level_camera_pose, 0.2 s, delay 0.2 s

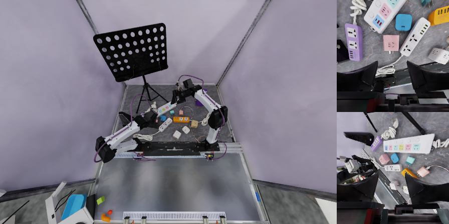R 51 728 496, -72 68 13, 66 60 45, 85. L -140 816 326, 13 87 47, 97 0 -25, 88. Camera 941, -1 88 48, 100 1 0
R513682374428568513566560545085 L465704331513587547597500475088

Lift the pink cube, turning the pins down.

R512681373427567512564561546084 L465704331512587547597500476088
